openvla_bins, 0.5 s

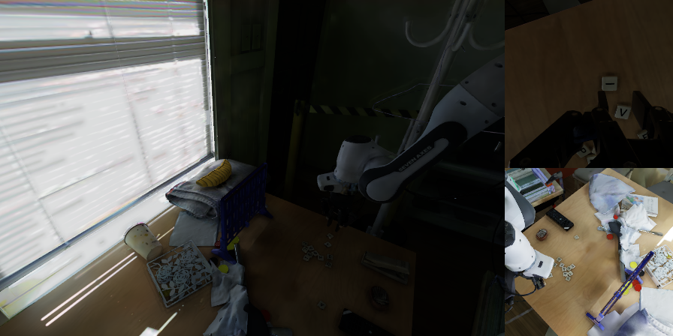R 294 208 884, -3 85 53, 66 41 -63, 31. Camera 697, 4 -84 -53

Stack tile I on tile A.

127 143 139 128 129 128 88
